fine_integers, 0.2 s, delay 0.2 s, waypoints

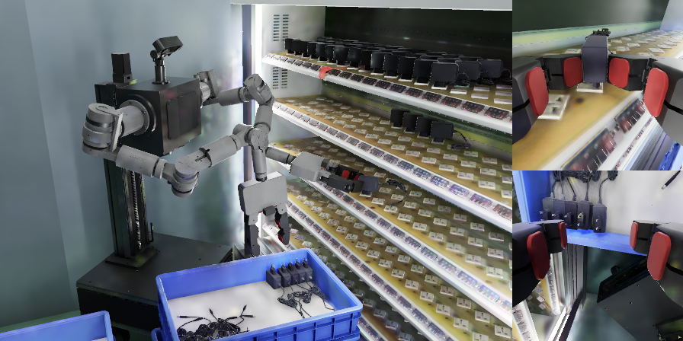R 486 -91 184, 7 11 -99, -68 -72 -13, 106. L 802 119 398, 98 -3 -22, -4 -100 -4, 5. Camera 986 -1615 1076, -32 88 -34, 94 34 0
48638,-9052,18362,-27944,11129,-392,10600,80175,11866,39824,-24452,837,-19660,499

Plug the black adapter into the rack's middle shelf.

49264,-8900,16649,-27916,11131,-407,5624,79819,11832,39811,-24459,858,-19650,6768
